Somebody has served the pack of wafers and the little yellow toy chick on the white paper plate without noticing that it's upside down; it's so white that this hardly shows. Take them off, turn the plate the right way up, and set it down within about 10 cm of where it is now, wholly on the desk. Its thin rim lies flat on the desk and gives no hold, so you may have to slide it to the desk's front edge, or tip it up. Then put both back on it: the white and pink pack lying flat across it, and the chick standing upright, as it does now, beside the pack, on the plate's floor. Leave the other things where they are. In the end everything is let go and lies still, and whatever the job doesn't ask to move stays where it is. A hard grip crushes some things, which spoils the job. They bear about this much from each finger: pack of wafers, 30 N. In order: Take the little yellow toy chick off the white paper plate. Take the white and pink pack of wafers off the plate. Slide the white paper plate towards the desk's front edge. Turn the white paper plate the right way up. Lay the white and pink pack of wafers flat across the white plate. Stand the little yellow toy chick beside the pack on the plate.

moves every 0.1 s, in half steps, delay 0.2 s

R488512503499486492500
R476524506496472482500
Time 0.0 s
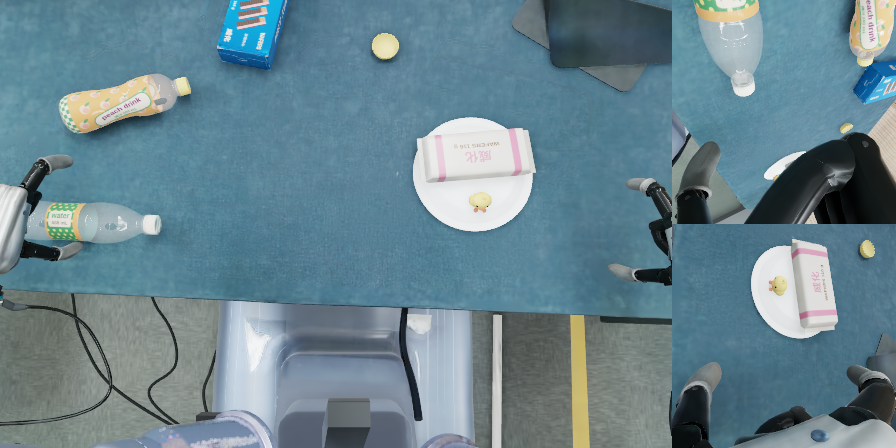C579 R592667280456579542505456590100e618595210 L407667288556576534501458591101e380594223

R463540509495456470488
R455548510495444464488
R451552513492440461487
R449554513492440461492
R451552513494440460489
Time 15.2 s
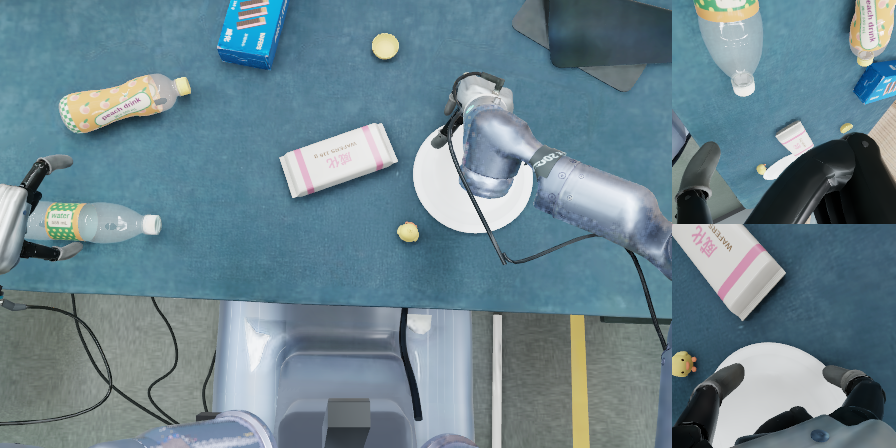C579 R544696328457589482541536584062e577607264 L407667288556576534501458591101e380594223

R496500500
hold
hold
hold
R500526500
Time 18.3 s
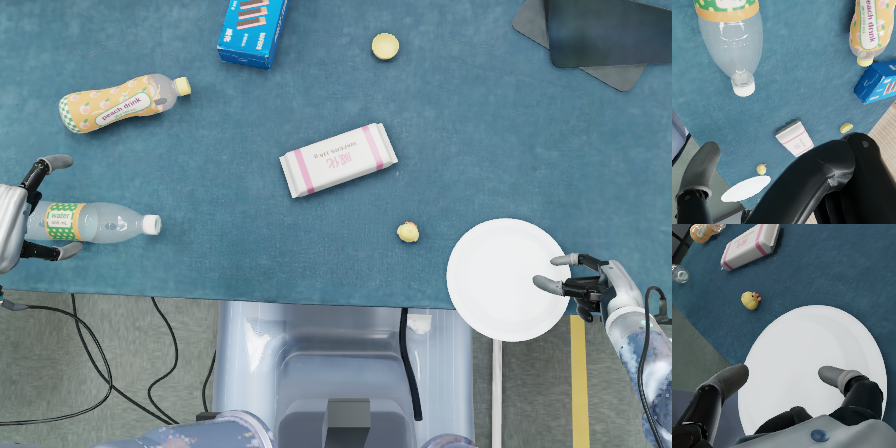C579 R578693266425548546566564540058e613602193 L407667288556576534501458591101e380594223

R491498428505554550500
R486496431505554552500
R486498431507554552500
R486502435507556552495
R484506437505556552495
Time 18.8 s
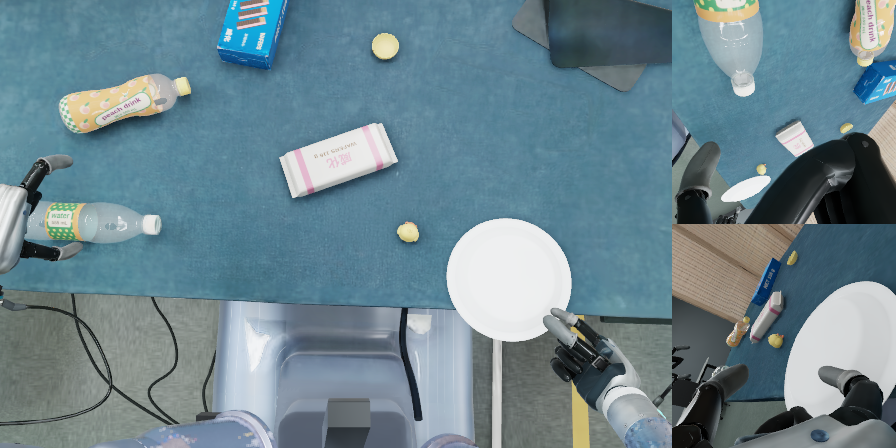C579 R576693247444513582543589515058e601599167 L407667288556576534501458591101e380594223

R481536449507556554500
R482564459507556554500
R482578480506544542500
R484582495503534532500
R488550505502518518500
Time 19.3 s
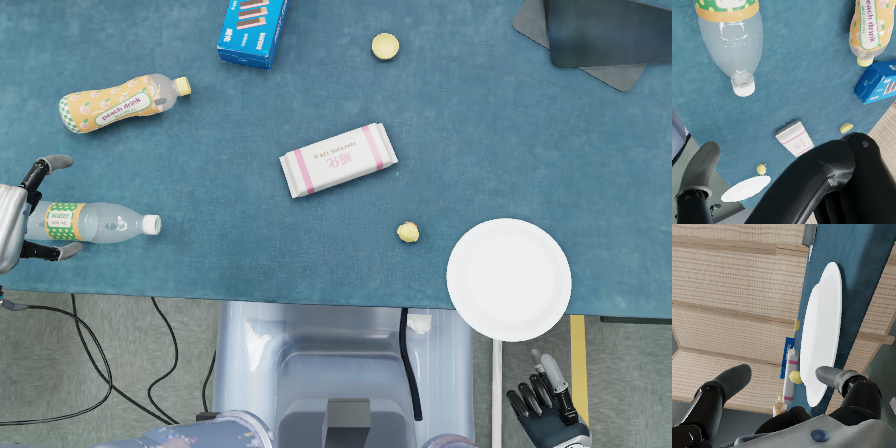C579 R572704235488493599506600508053e586604155 L407667288556576534501458591101e380594223

R492514505503504506500
hold
hold
hold
hold
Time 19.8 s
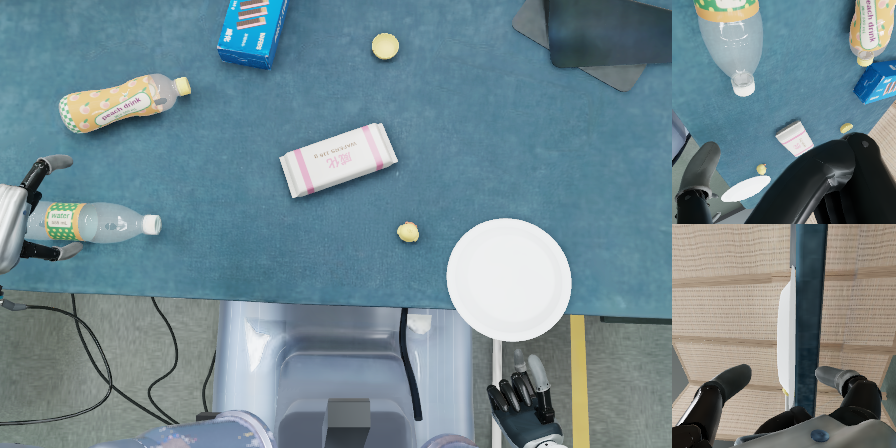C579 R571710236497491600498600509053e583613157 L407667288556576534501458591101e380594223

R498500518500500500494
R495500535500500500494
R494498545
R494498543
R496498541500500498495
R496498541500500498495
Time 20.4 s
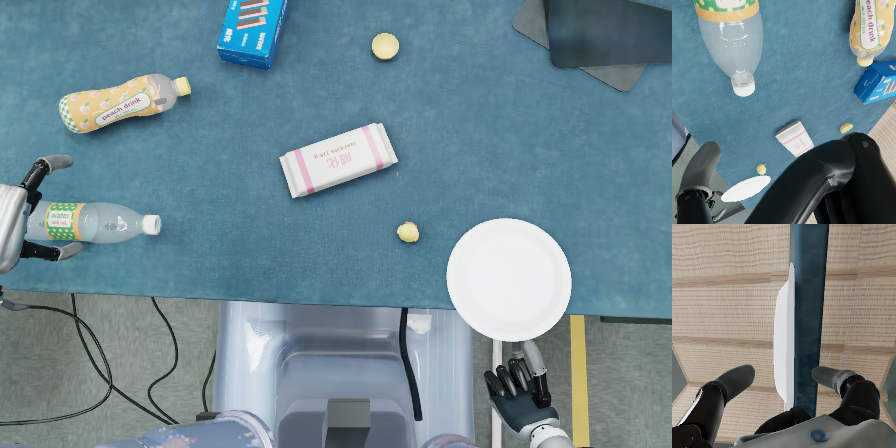C579 R570710243496491600499600509047e584615159 L407667288556576534501458591101e380594223

R496498524500500500460
R499498508500500500460
R500502500500500500492
hold
hold
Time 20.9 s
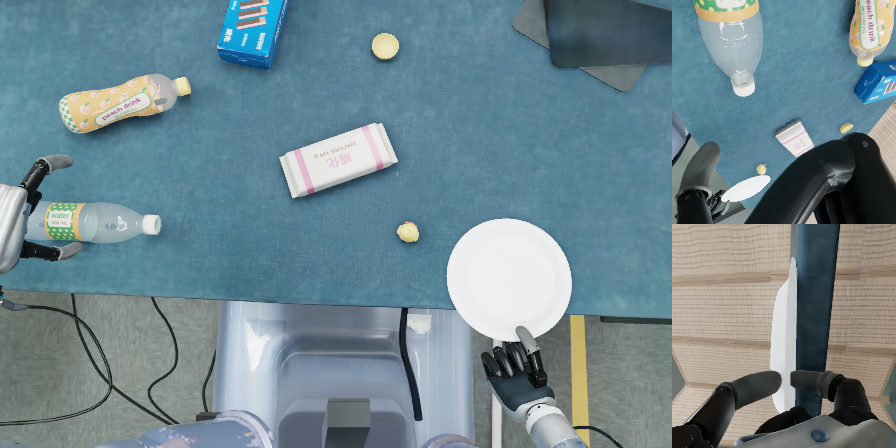C579 R569710249496491600499600509004e585617161 L407667288556576534501458591101e380594223

hold
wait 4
R503474508
R504446518
R510424543
R516420563
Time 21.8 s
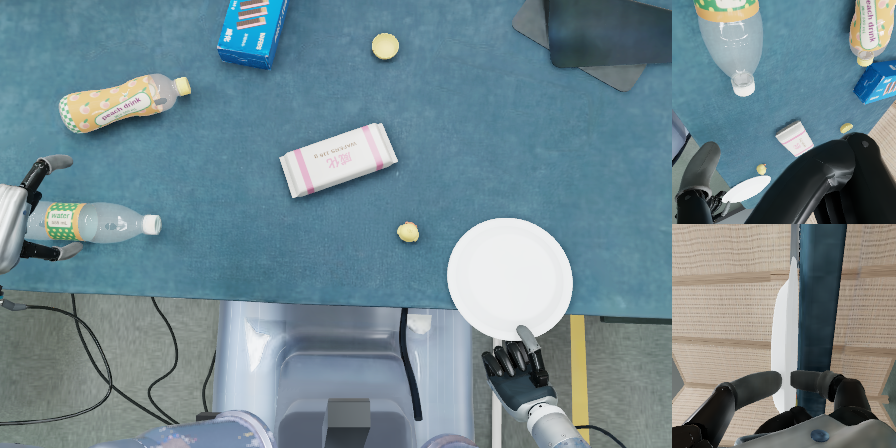C579 R569705250496492600499600508003e587616162 L407667288556576534501458591101e380594223

R516428567
R513440557
R507466532
R499484512
R498496502
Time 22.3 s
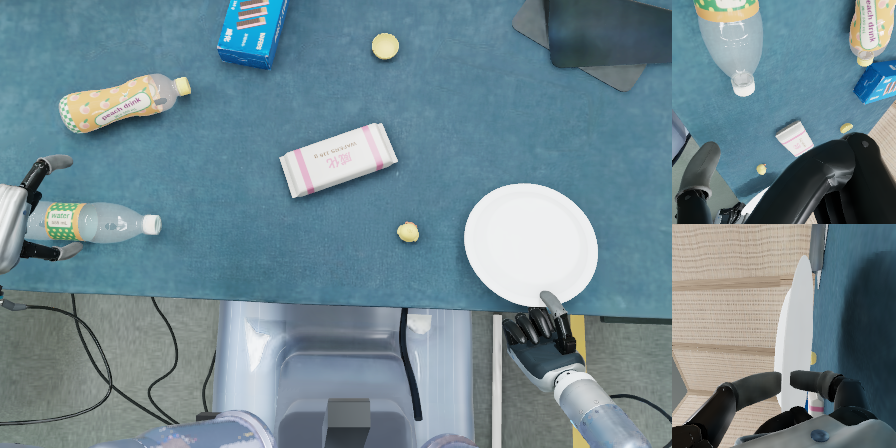C579 R573691263496491600500600509002e596610165 L407667288556576534501458591101e380594223

R496494504
R496494504
R496494502
R496494502
R498496502
hold
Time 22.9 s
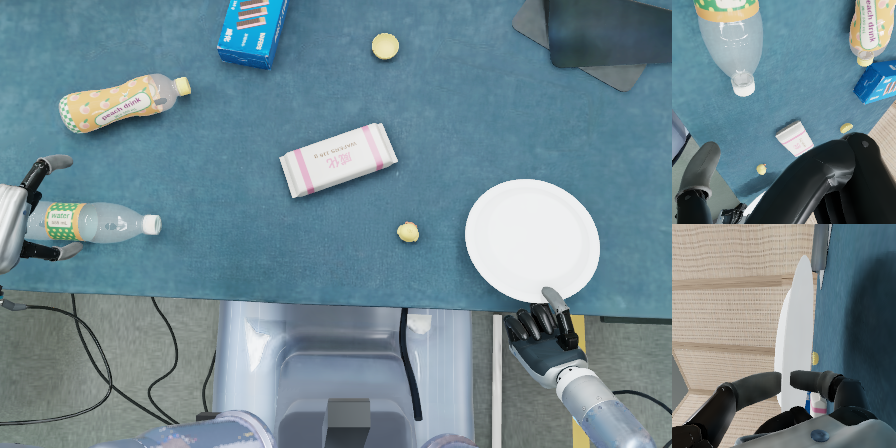C579 R573690263496491600499600509002e597611167 L407667288556576534501458591101e380594223

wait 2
R497486534503494486500
R492472571505486471500
R485452604510478459500
R486448614511476449500
R489452597515472440500
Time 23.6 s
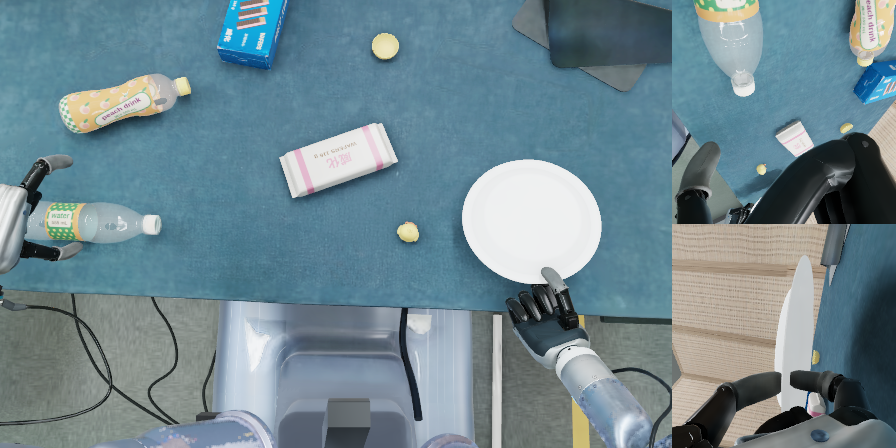C579 R572685275485490598516598513002e597617172 L407667288556576534501458591101e380594223

R491458577514470436500
R495468555512470437500
R492468543514468436500e509514549
R495476533514470434500
R495478529514470434500
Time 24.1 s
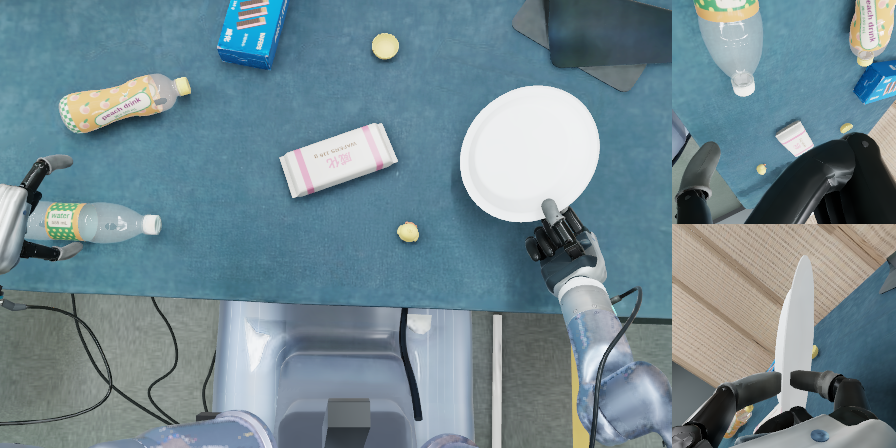C579 R570675294454495589560572535002e598629189 L407667288556576534501458591101e380594223

R494484523512470435500
R492488521512468435500
R492494517512468435500
R489498513512470433500
R485504509510470433500
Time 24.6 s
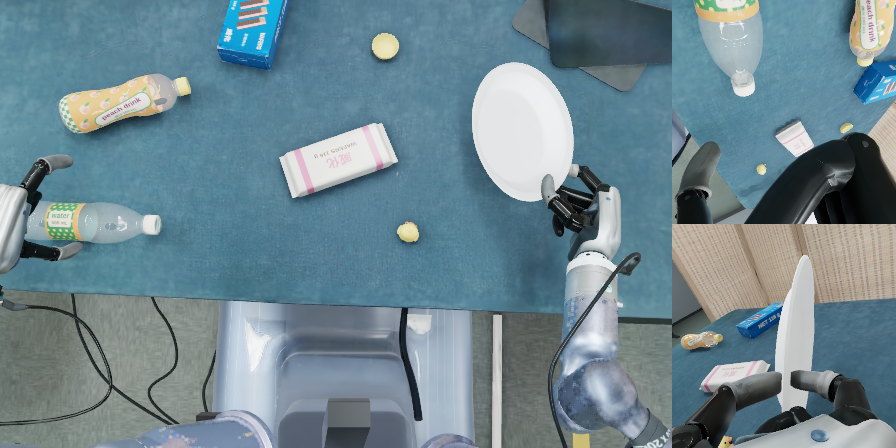C579 R569670300435520573576524561002e600630196 L407667288556576534501458591101e380594223

R484508505510470433500e511494535
R484514501510470433500e511494535
R484518499510470431500
R482520500510470433500
R480520500510472433500
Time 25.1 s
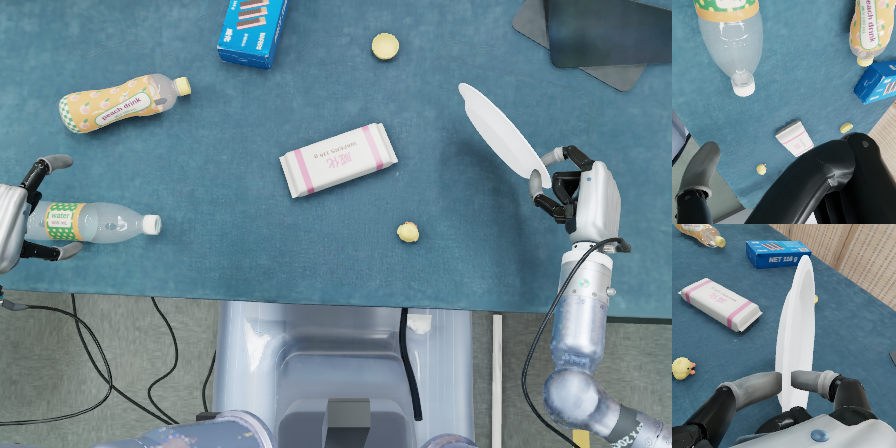C579 R564673302440555558555475580002e602629203 L407667288556576534501458591101e380594223

R482520498510472433500
R480518498510470435500
R480520498510470435500
R480518500510472437500
R484514499508478451500
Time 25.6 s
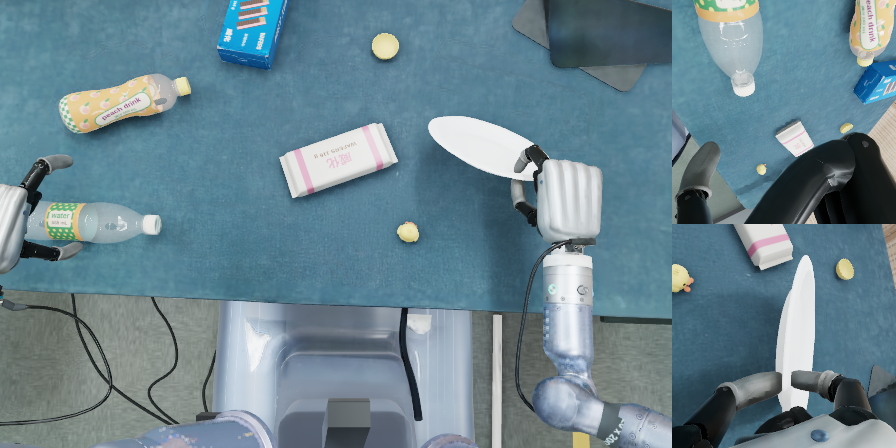C579 R560678301468579552508448585002e603628210 L407667288556576534501458591101e380594223

R490510499505484465500
R496506498502492482500
hold
hold
hold
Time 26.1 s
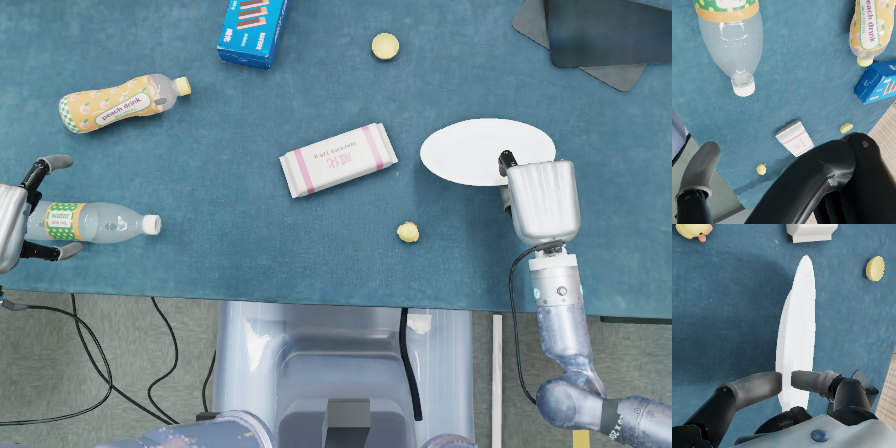C579 R558680301483584552484446582002e603628213 L407667288556576534501458591101e380594223

R499520494
R501540486
R502552476502500502500
R506554473504500502500
R506556473504500500500
R504554476
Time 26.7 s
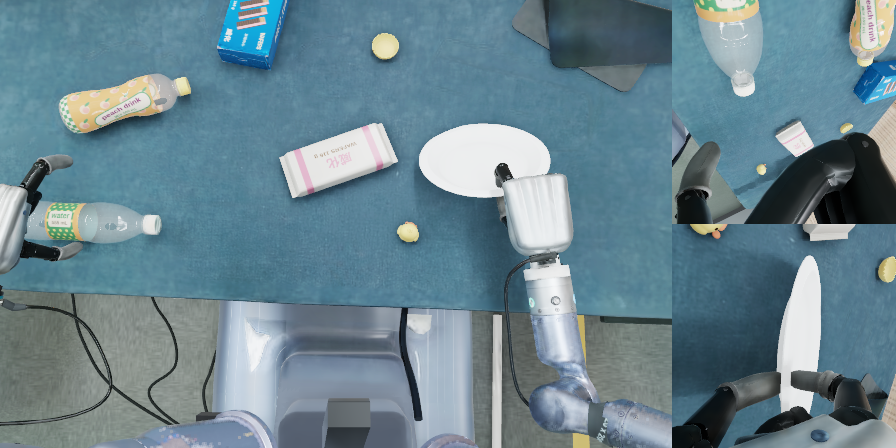C579 R558690297483583554484444581001e599633212 L407667288556576534501458591101e380594223

R502550482
R501548486
R499544488
R499544488
R499528492500500500528
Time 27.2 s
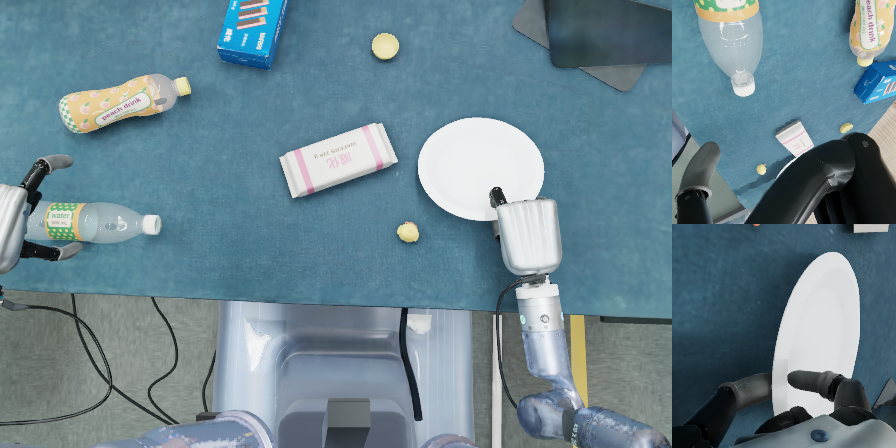C579 R559701293483582555484442580001e590640211 L407667288556576534501458591101e380594223

R498512496500500498528
R498502500500500500516
R498500500500500500505
hold
hold
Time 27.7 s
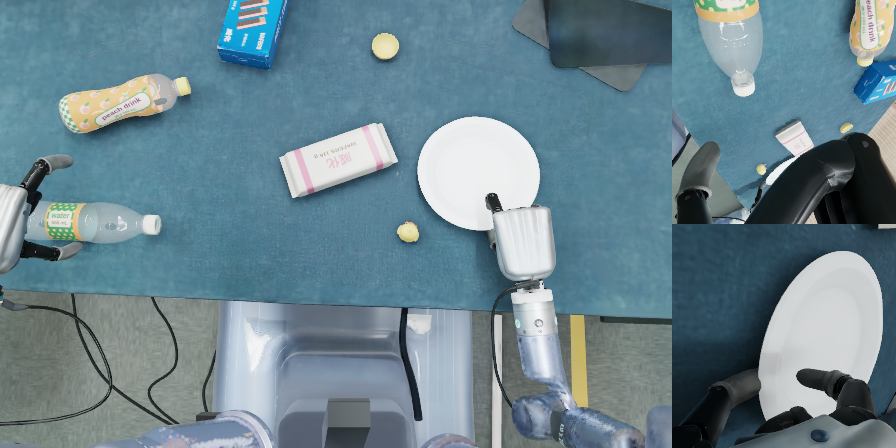C579 R560705292483582555483443580020e587642210 L407667288556576534501458591101e380594223

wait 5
R504500474
R509500447
R513468445492500499511
R512436455484500497511
R468442497474496502520
R425466535467492507517
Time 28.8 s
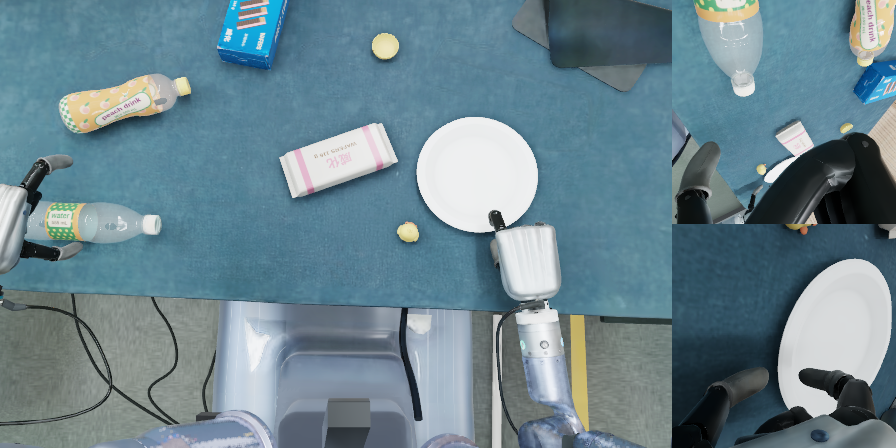C579 R560698283485585551482447583027e593638208 L407667288556576534501458591101e380594223

R393482558467488513521
R391496562471488513516
R387502563471488515520
R387502563471490515516
R387500565471490513520
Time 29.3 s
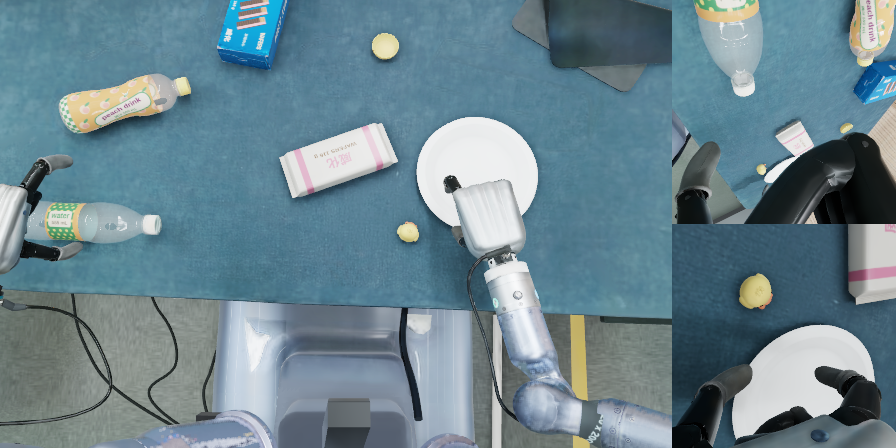C579 R537695296476594523476471593058e598631219 L407667288556576534501458591101e380594223

R385500565471490513515
R385500565471490513520
R389502564471490513516e429460621
R407502555477492510515e433456601
R430500547482494506510
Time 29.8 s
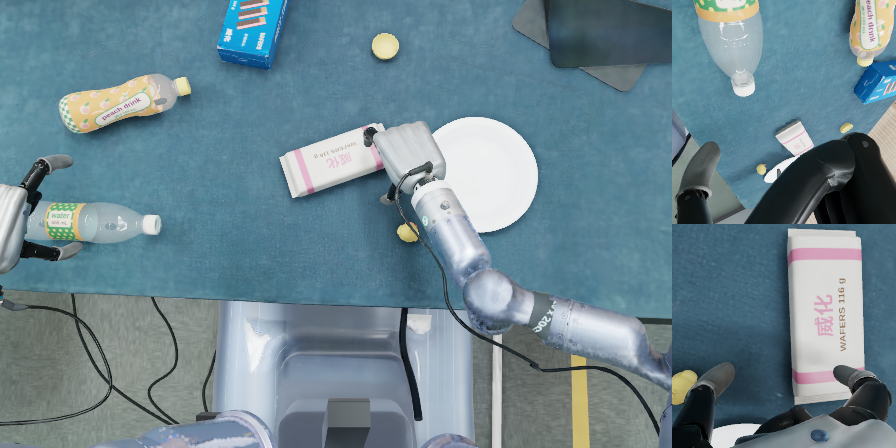C579 R507696312465593495469493595086e586629243 L407667288556576534501458591101e380594223

R466500527490498503506
R491498511
R504502504
R504500504
R504500504
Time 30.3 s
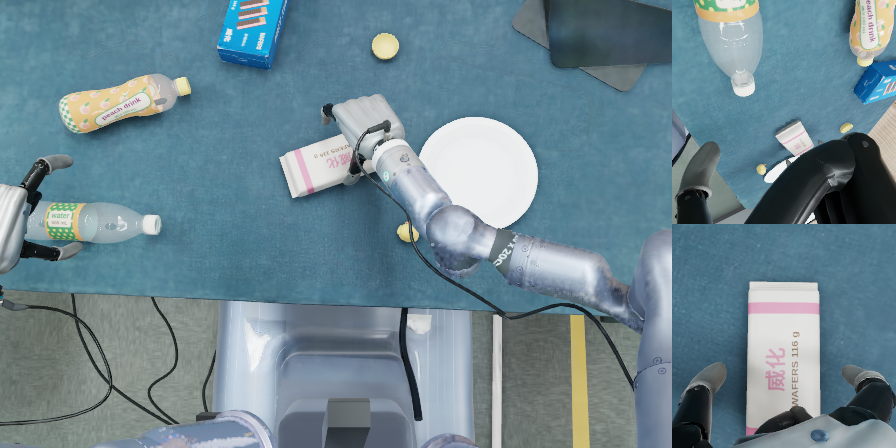C579 R498696318463592487466500594093e575624256 L407667288556576534501458591101e380594223

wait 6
R500508500503500490500
R500516500508500477500
R496534496508500477500
R495548494504500482500
R500544496503500490500e468510503
R498534496e478504502
